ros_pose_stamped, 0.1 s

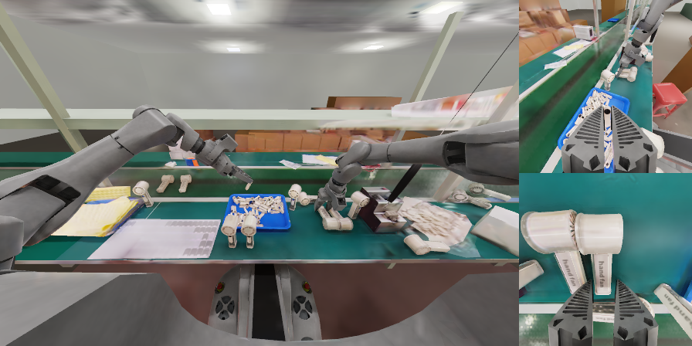R 362 -322 24, 29 0 -96, 0 100 0, 52. L 304 71 258, 26 -66 -71, -93 -37 0, 16. Base. Camera -238 27 601, 87 0 -50, 0 -100 0
right_pose: {position: {x: 0.3624, y: -0.3221, z: 0.0242}, orientation: {x: -0.002, y: 0.989, z: 0.000, w: 0.146}}
right_gripper: {position: 0.0524}
left_pose: {position: {x: 0.3039, y: 0.0708, z: 0.2578}, orientation: {x: 0.766, y: -0.517, z: 0.317, w: 0.214}}
left_gripper: {position: 0.0156}
base: {forward: 0.0000, left: 0.0000, turn_left: 0.000}

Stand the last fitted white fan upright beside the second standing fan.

right_pose: {position: {x: 0.3639, y: -0.3212, z: 0.0199}, orientation: {x: -0.002, y: 0.989, z: 0.000, w: 0.146}}
right_gripper: {position: 0.0512}
left_pose: {position: {x: 0.3041, y: 0.0710, z: 0.2576}, orientation: {x: 0.766, y: -0.517, z: 0.317, w: 0.214}}
left_gripper: {position: 0.0000}
base: {forward: -0.0002, left: -0.0001, turn_left: 0.000}
